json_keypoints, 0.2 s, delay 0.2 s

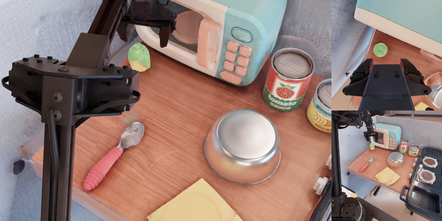R 423 190 94, 13 5 -99, 36 -93 0, 55. Camera 1 -125 613, 49 32 -81, 55 -84 0
{"arm": {"points": [407.3, 184.6, 213.1, 409.1, 225.0, 94.1, 436.2, 155.3, 94.3]}}

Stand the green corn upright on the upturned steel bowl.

{"arm": {"points": [415.0, 202.6, 201.0, 416.0, 243.2, 81.9, 442.5, 171.9, 82.1]}}
